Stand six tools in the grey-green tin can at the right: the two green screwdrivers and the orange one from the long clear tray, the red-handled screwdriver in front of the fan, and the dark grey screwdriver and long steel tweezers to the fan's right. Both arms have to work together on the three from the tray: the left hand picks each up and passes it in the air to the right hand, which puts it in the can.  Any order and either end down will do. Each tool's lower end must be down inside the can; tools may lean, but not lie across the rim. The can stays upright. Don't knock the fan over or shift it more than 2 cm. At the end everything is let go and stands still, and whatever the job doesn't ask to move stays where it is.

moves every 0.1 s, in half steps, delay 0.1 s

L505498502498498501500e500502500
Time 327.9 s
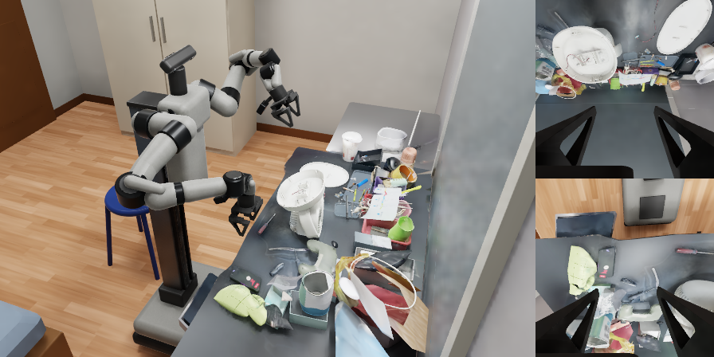C534 R481737528500600495534505594089e405675495 L522680610553583482533500594089e467659698

L517494507496492499500e499504503
L535488515489484500500e497508503
L554484528484476502500e496514506
L571482541477468502500e496520508
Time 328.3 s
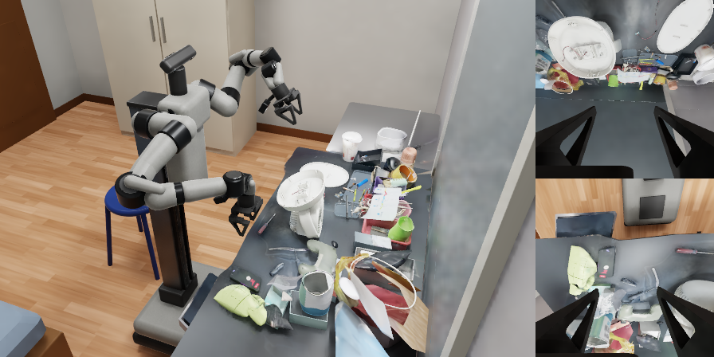C534 R481737528500600495534505594089e405675495 L526678612555581482527504596089e467660698

L582482552473462503500e494524508
L590484564471456502500e496528508
L599484576466452501500e498532507
L599492584465450502500e499540504
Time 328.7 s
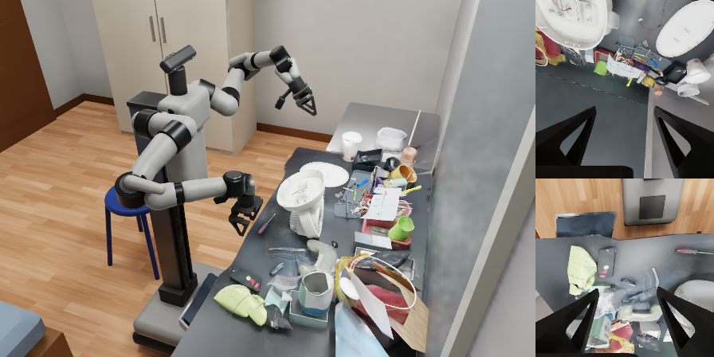C534 R481737528500600495534505594089e405675495 L543676623557580482499522597089e466665699

L603498593463446502500e503542501
L600510597463446504500e505544496
L596536598465446508500e508548493
L587556592465446510500e511550488
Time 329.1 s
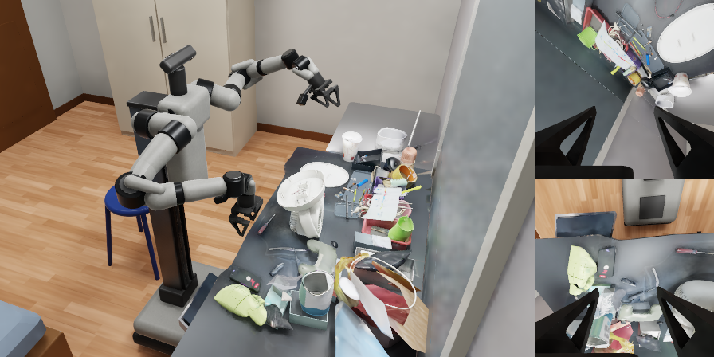C534 R481737528500600495534505594089e405675495 L563680642560579485462544581089e466674699

L577572581468448511500e513550483
L569590565470450512500e517550477
L559606547474454516500e522550471
L549612525478458516500e524546466
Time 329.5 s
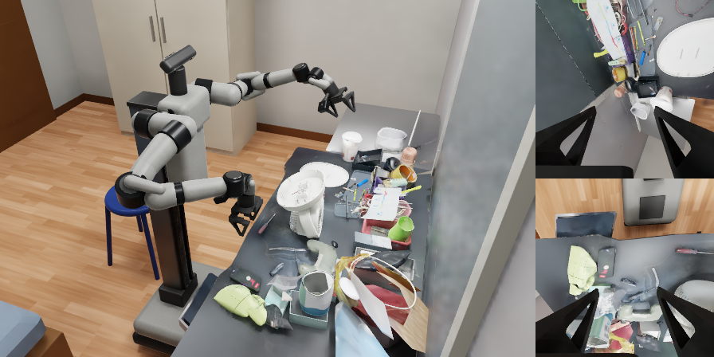C534 R481737528500600495534505594089e405675495 L578698657556582489432553551089e469684696

L539614503483464517500e527542461
L529612481486470515500e530540458
L522606465492474513500e530536453
L516598450496478512500e530530451
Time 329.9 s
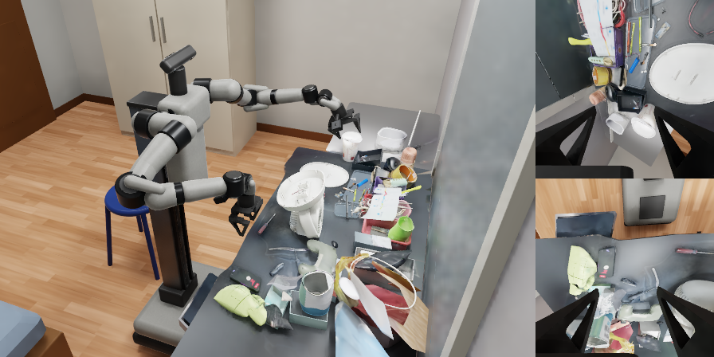C534 R481737528500600495534505594089e405675495 L584723656547588492416547526089e474693688

L510586437500484511500e532524451
L506572432503488508500e530518451
L503558429504490505500e527514455
L500546432505494502500e523510458
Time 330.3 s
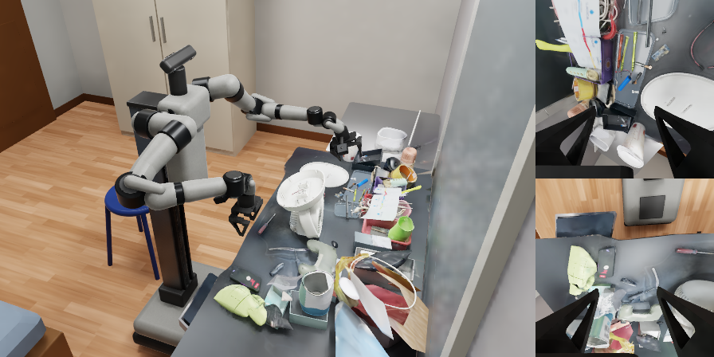C534 R481737528500600495534505594089e405675495 L585742643539592497410539517089e480698678

L498536439506496500500e520508461
L499526448506498500500e518504466
L498520458506498500500e515502471
L501510472506498498500e512500479
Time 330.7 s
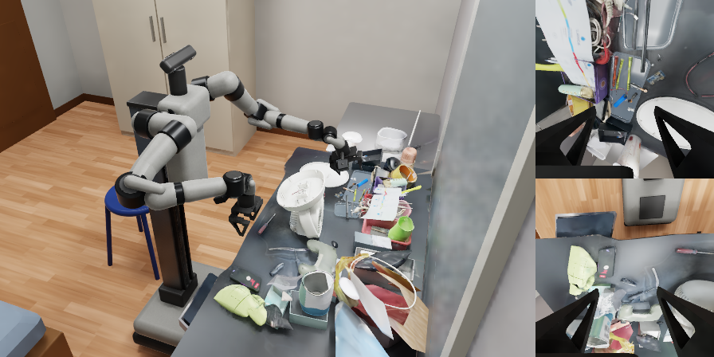C534 R481737528500600495534505594089e405675495 L583750630538593501409537517089e484700671

L502504487e507498489
Le503498497
L503502508
L503502508
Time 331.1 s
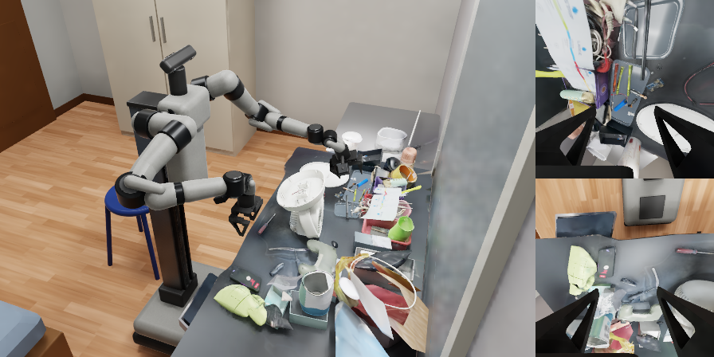C534 R481737528500600495534505594089e405675495 L583751626538592502409537517089e485700669

L503502508
L501502504
hold
hold
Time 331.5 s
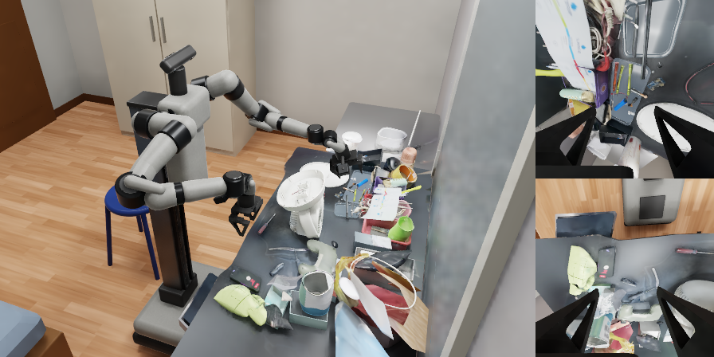C534 R481737528500600495534505594089e405675495 L583751627538592503409537517089e485700668

R501506508505510502500 L505518496502502506479
R503510514510518503500 L509536490503502509479
R504518528519530506492e500490500 L509548484503504514464
R502526537524540508492e500488500 L510546475501506515476
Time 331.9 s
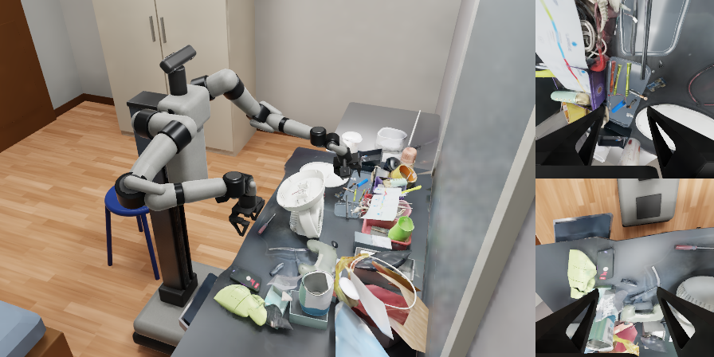C534 R482739529498600499543502590087e405676495 L585756627534594505407533517061e487700665

R507522532524546507489 L514540478500506513467
R511520530524546507494 L514534478501506510481
R502528535525544510491 L507518483499504504491
R503528539527546510494e494504502 L503502490
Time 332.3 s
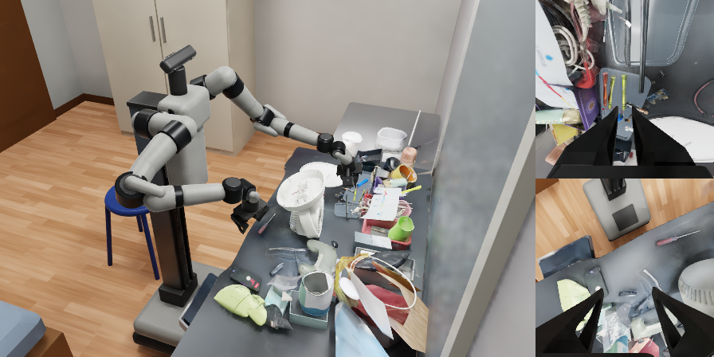C534 R484743536496599517570491571073e404676495 L586765625526597505405524520021e491699657

R504528543528546507490e496500501 L502496493
R505526539526544508493
R507524532522544507490
R503528539524546508494
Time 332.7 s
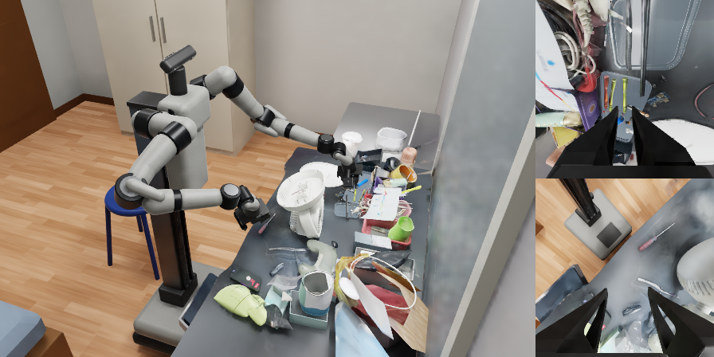C534 R485749543499594535589485542060e403677495 L587765624526596505405524521021e491699656

R501526546529546509490
R504526541527544510494e498510505
R506526540526544508490e499510504
R513522536525546506494
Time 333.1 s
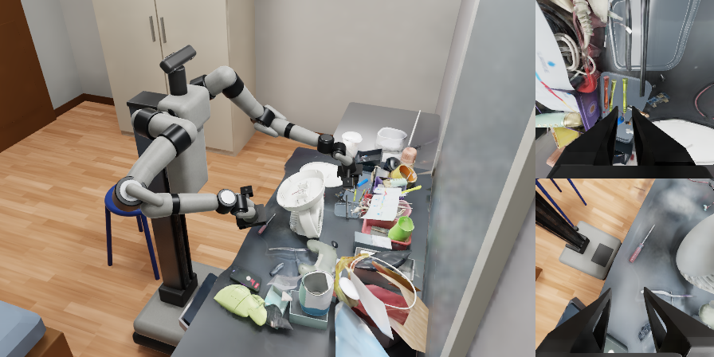C534 R485755551507586551599487509047e401681497 L587765623526596505405524521021e491699656

R518522534524548507491
R509528544527546510494
R516534564528544507494e503554522
R529536577525542506500e511572532
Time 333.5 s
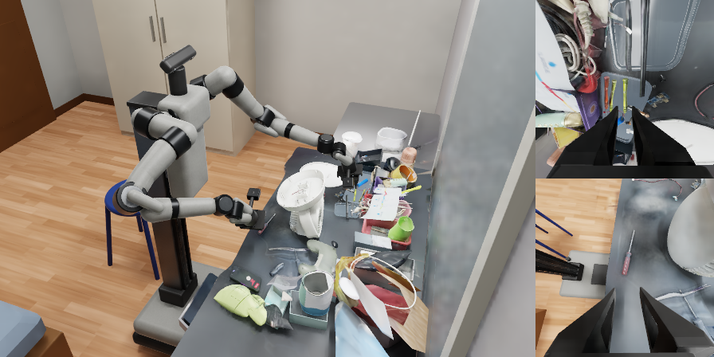C534 R488760558522578559596493474036e400687499 L587765623526596505405524521021e491699656

R534528567518532504500
R535514551513522502500
R518508528507510502500
R503506514
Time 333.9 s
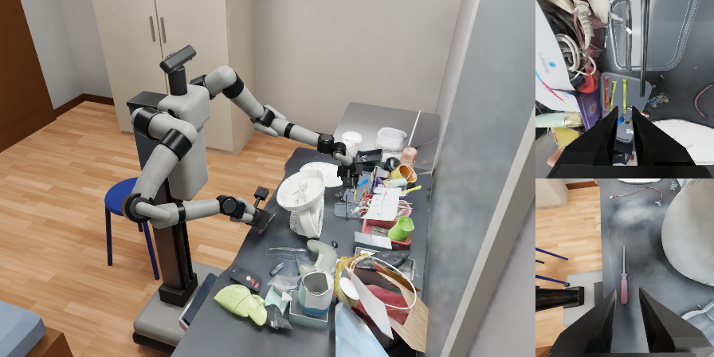C534 R494765570531571563589500455034e402698504 L587765623526596505405524521021e491699656

hold
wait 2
R497520497 L504514501
R494536496500504500500 L510528503
R492544501 L509538507
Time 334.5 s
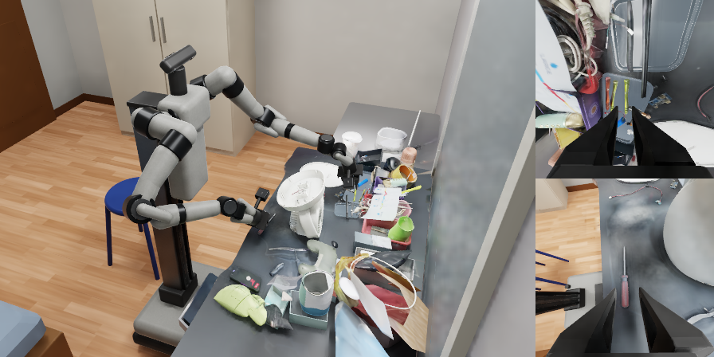C534 R494767570532571562589501454034e402701506 L587766623526596504406525522021e492699654

R494540508 L511534502
R501530508 L515522499
R503522508 L512516498
R503514508e508504504 L508514499
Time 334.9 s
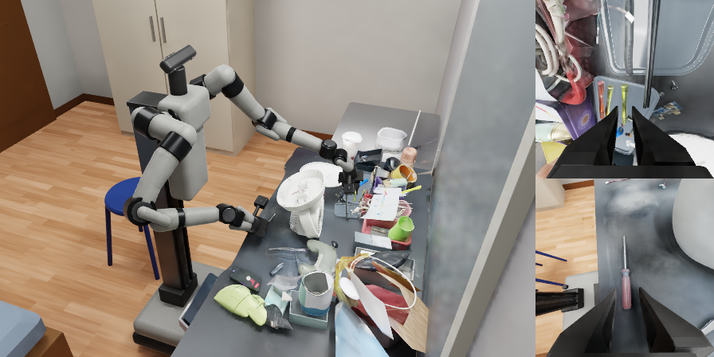C534 R493775570532572562588501453034e402704508 L589774624526597504405524521021e493699649

R500512506e507500502 L506516500
R504508501 L502512499
R506508500 L499508498
R503508501 L496510501
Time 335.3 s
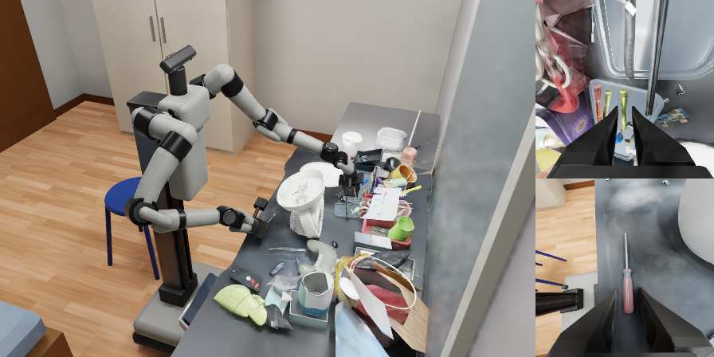C534 R493777571532571563588501453034e403705508 L590777624526597504405524521021e494698646

R502506499 L494512502
R500500500 L500500500
R500500500 L500500500
hold
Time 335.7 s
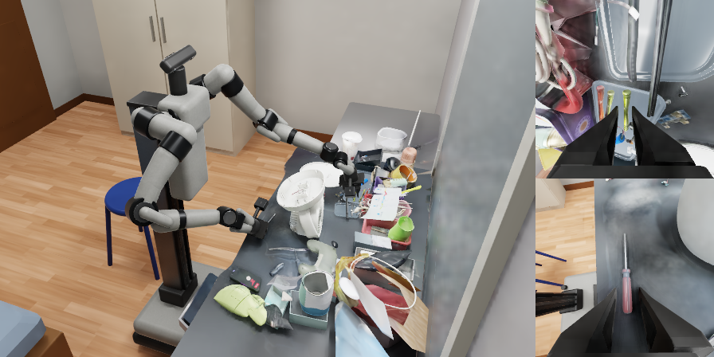C534 R493777570532571563588501453034e403705508 L590776624527596504406525521021e494698645

L497504503
L496506508
L494508508
L495510510
L495510510
L494510508
L496508508
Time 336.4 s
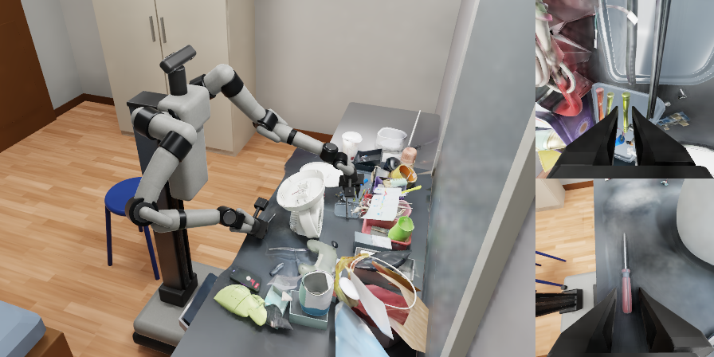C534 R493777570533571562588501453034e403705508 L590777623527596504406525522021e494698645

L496506508
L496506506
L496506506
L494508508
L496508506
L496506506
L496506506
L495506504
L497506503
L497504503
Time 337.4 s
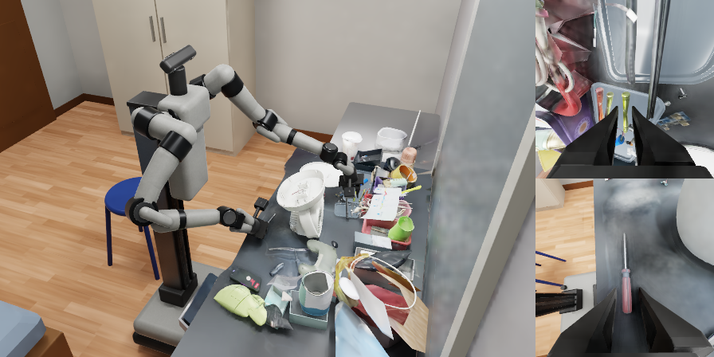C534 R493777570533571562588501453034e403705508 L590777623527596504406526522021e494698646

L497504503
L497504503
L499504503
L497504503
L497504503
L497504503
L497504503
L497504503
L499504503
L499504503
R496500501501500502495 L497504503501500502495
R494500502500500500495 L497502503501500502495
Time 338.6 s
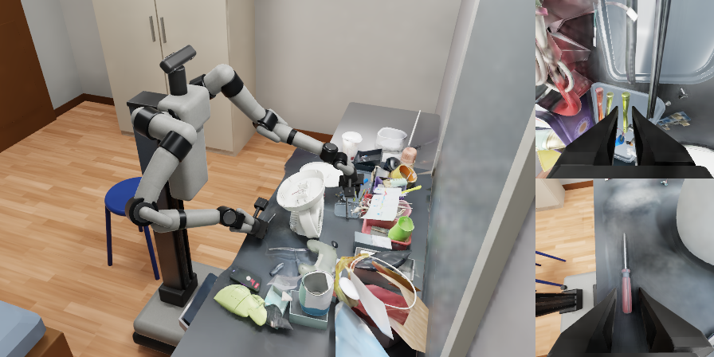C534 R493777570533571562588501453033e403705508 L590777624527596504406526522021e494698645

R496500501500500500490 L497504503501500502493
R499500503501500502491 L496504501
R498500501501498502490 L496504501501500502493
R500498500500500500490 L498504501501500502494
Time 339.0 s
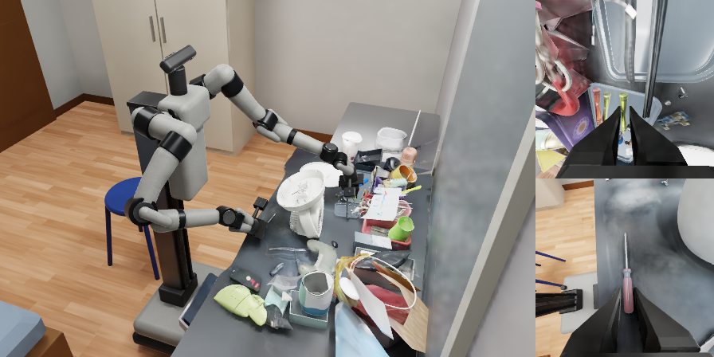C534 R493777571533571562588501453020e402704508 L590777624527596504406525522012e494698645

R501496502500500500491 L498504501501500502495
R502498499500500500493 L497504497500500500495
R502498499500500500495 L497502497500500500495
R502500499500500500495 L497502497500500500505
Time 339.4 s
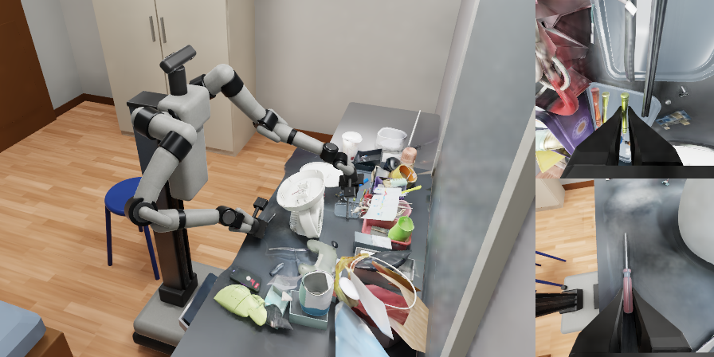C534 R492777571533571562588501453013e402704508 L590777624527596504406525522010e494698645

R502498499500500500505
hold
hold
hold
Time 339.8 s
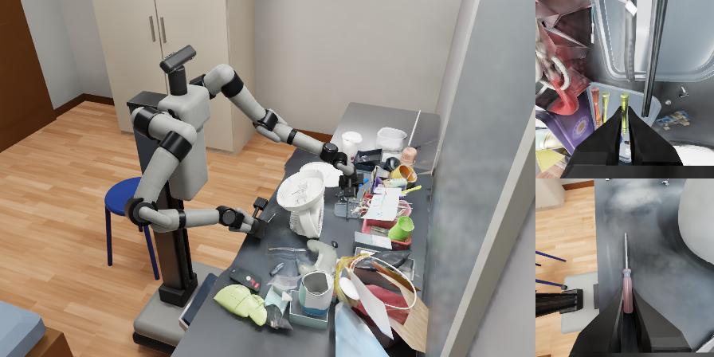C534 R492777571533571562588501453013e402704508 L590777624527596504406525521010e494698646

R493480486498498501500 L497498499
R486460471496496499500 L497492499
R481428445490494497500 L499488498
R477410423486494496500 L501482497
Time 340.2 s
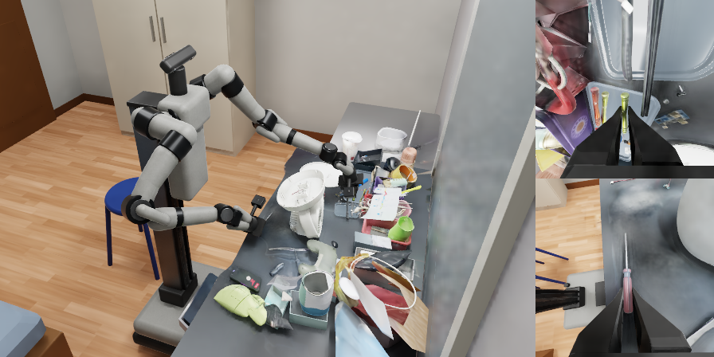C534 R490772568531572562589501455013e401698505 L589777625526596505406525522010e493699646

R491408408480490497500 L500480477494500500500
R507414398477488495500 L500482458487500500500
R523416397475484494500e515378476 L502454453487502498500
R531418396472482493500e514392486 L503428459489502500500
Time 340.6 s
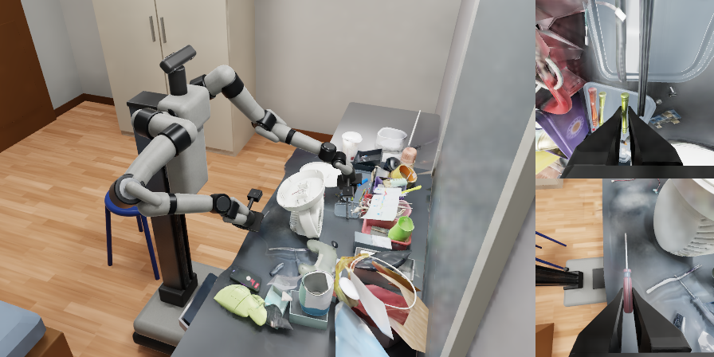C534 R489755550528579554592494462013e401675496 L587777623524597502405523519010e492700649

R539420393470484493500 L503394480499514490500
R543420392470484493500 L505378509505524483500
R541422394470482493500 L504368524510536475500
R541426394470482492500 L498372530516544473500
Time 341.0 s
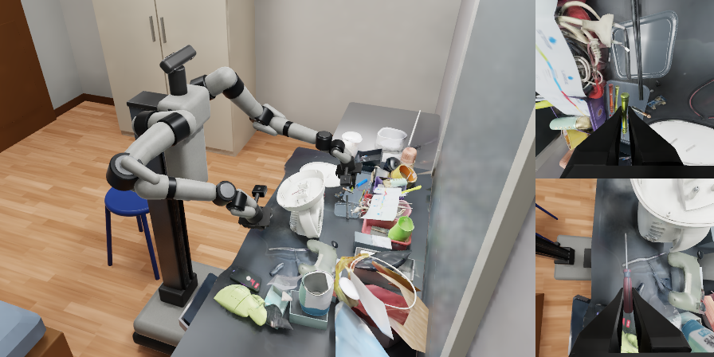C534 R495739530525588542596485475013e402659494 L585758620529596498409528531010e489698661

R546430395466480493500 L491376529516548473500
R550432396463476492500 L494372525515548471500
R560436400461474490500 L495374517515548469500
R567442407459472491500 L495374510513548470500
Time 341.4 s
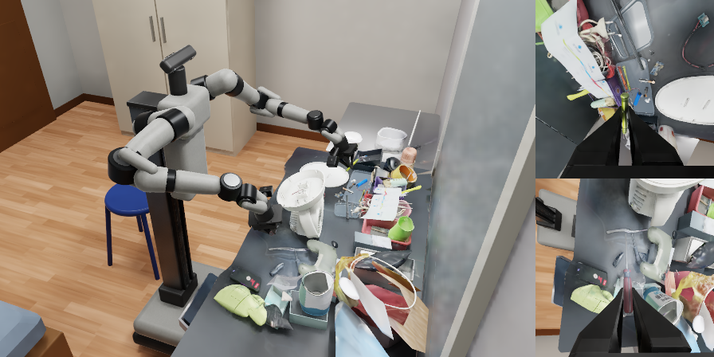C534 R504726507523595521597477495013e404656494 L582737625544590497430536561010e485688679

R571450414457472492500 L488386489513548470500
R574456421456470490500e553540500 L483396483513548470500
R575458425458470489500e559536505 L477408464512550473500
R577456424456470490500 L477414459513550472500
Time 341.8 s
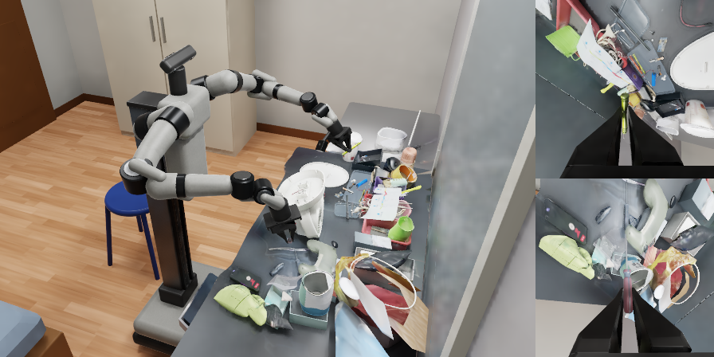C534 R517717488526596495594475522013e413663494 L578719624557581488461539583010e481675689

R575460429456470490500 L474420443513550470500
R574458432459470491500 L473422435511550471500
R561466449470476492500 L468428422511552471500
R548470468480484492500 L468430416510552469500
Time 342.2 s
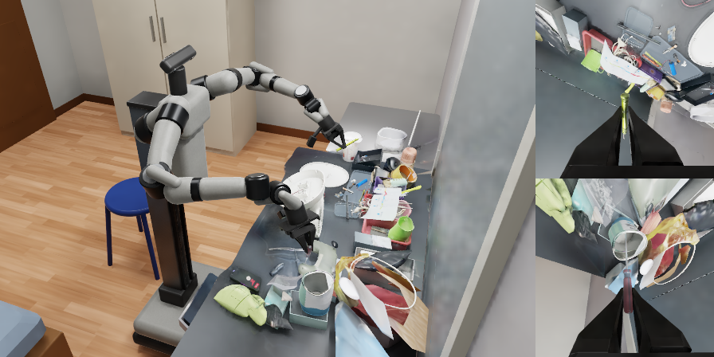C534 R530711471533590471587483547013e424668496 L571710615562574475498534594010e479668692

R529484492492490494500 L463436405508552470500
R515490501499496496500 L461442401509552471500
R506496506 L456444399509554471500
R506496504 L454446398510554473500
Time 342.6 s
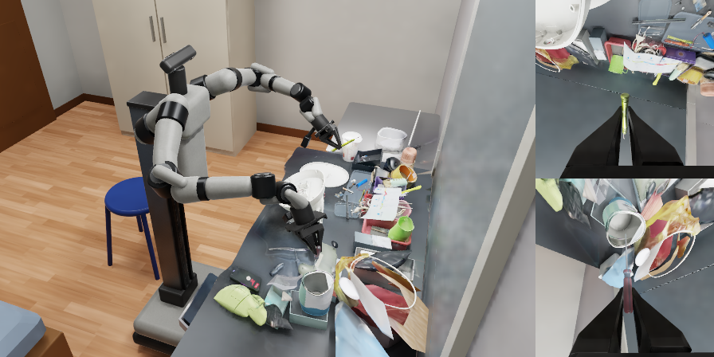C534 R534708469536587468584484552013e429668497 L564703599564565459535523591010e481670690

R506496504 L454444399510552473500
R505496502 L455440397507554472500
R503496503 L454440399507554472500
L452444400508552474500
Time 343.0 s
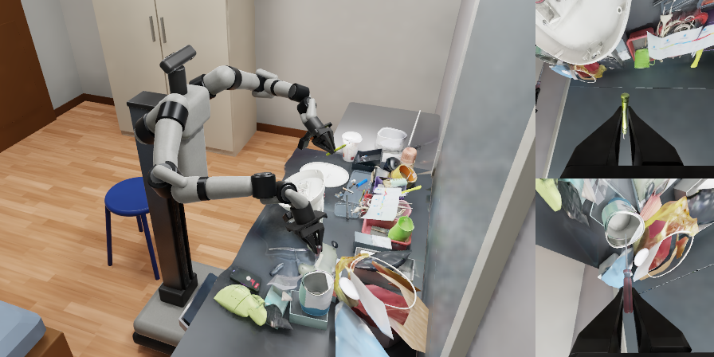C534 R534708469537587468584484552013e429668497 L555697582556560443567507573010e487673683

L454444404510550473500
L457444407510550473500e535478448
L466450427505540479500e528472458
L475454447504528482500
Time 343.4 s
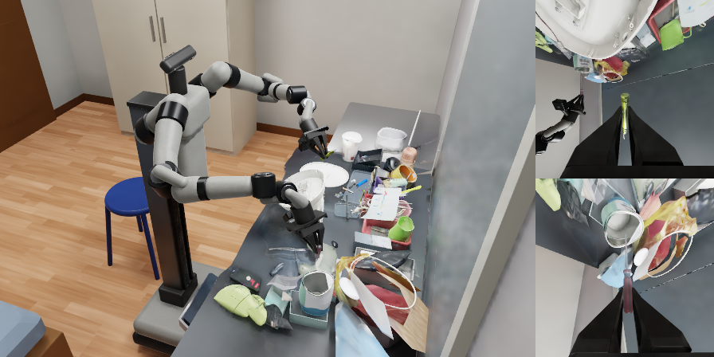C534 R534708469537587468584484553013e429668497 L546692564543557430588492547010e493674674

L488468470502514489500
L490478484500506494500
L495482493
L496482495
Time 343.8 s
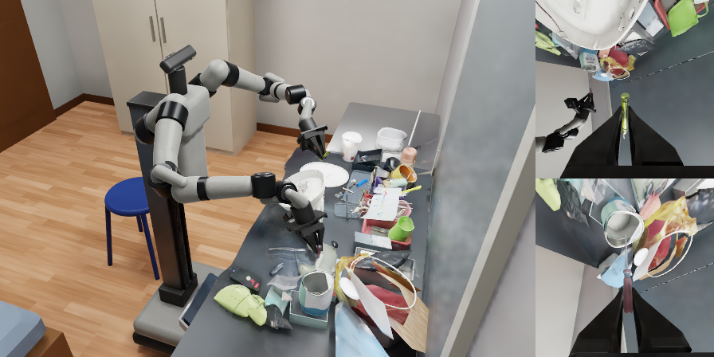C534 R534708469537587468584484553013e429668497 L544689560540556427591486540010e494672671

L496482495
L495482493
L499486496
L497490497
L497496497
L497496499
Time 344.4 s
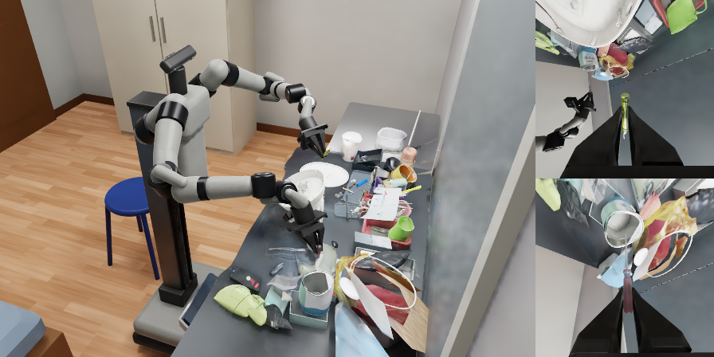C534 R534708469537587468583484553013e429668497 L545688560541555427591485540010e495671670

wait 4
R499524492497498499500
R497550486
R493584486
R492602488
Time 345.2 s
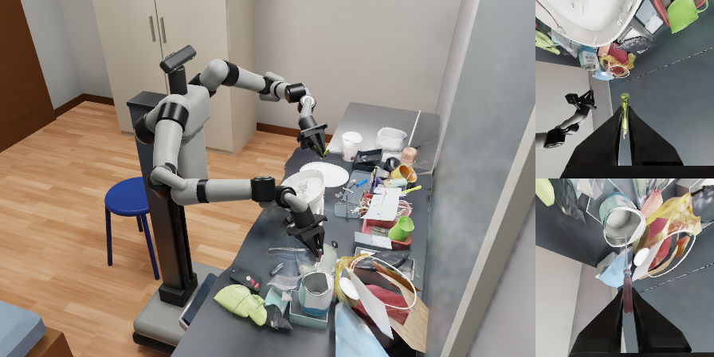C534 R535712467540586467582483554013e428671498 L544687560541555427591485539010e495671670

R497606497
R498608505
R499588504
R499572503
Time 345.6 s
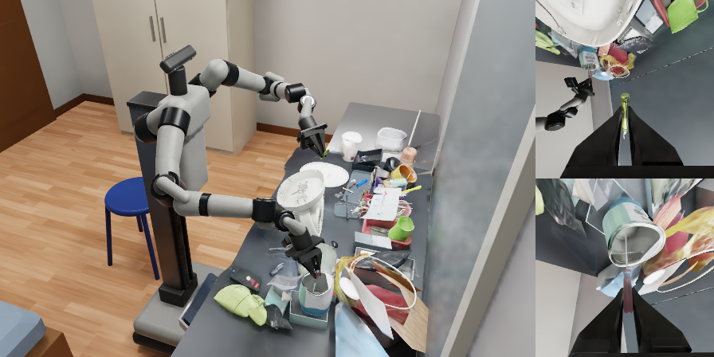C534 R534731466539586467582483554013e429678499 L544687560541555427591485539010e495671670

R500552500
R501542502
R501526502500502500514
R499518503500502500512
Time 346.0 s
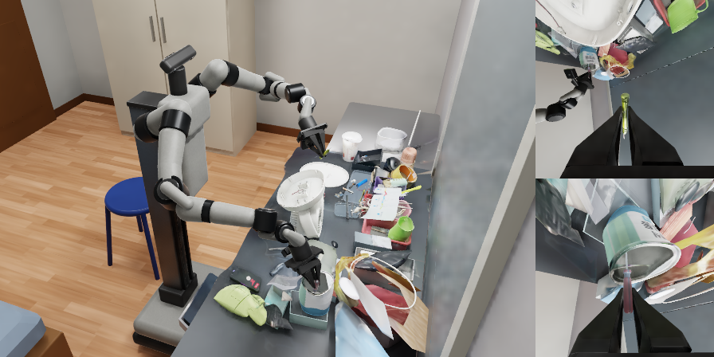C534 R534739466539586467582483554014e430682501 L544687560541555427591485539010e495671670

R498508501500502500508
R498506501
R498504501
R500506500
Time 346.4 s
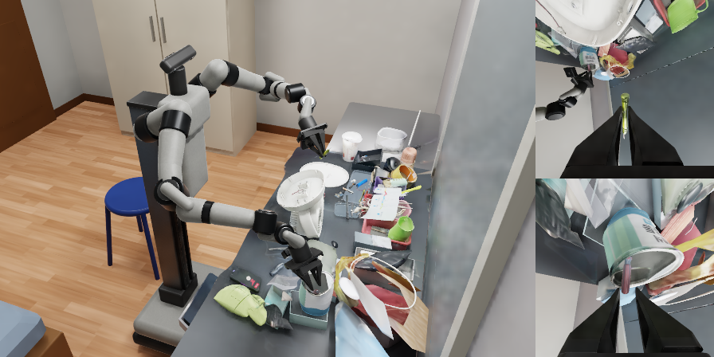C534 R534740466539586467583483553023e430683501 L544687560541555427591485539010e495671670

R498506501
R498504501
hold
hold
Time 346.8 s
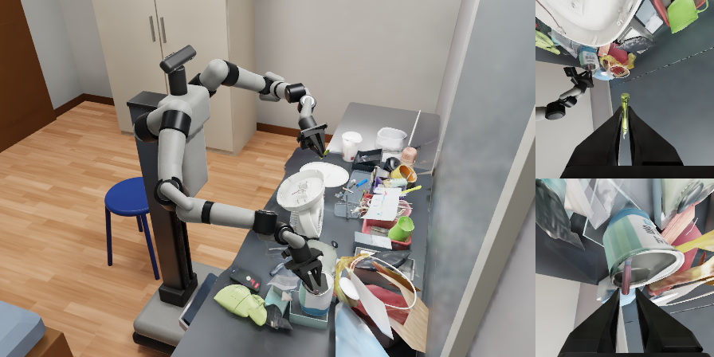C534 R534741466539586467583483553023e430683501 L544687560541555427591485539010e495671670

hold
R492478507
R484458514
R473424524500498500500
R462402526500498500500
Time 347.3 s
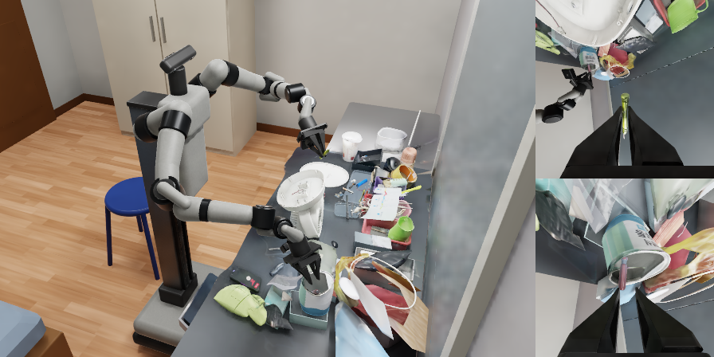C534 R533736470540586468582482554023e426680499 L544687560541555427591485539010e495671670

R469398545503488497500
R479400554506482494500
R495412576511474490500
R508416588512466485500
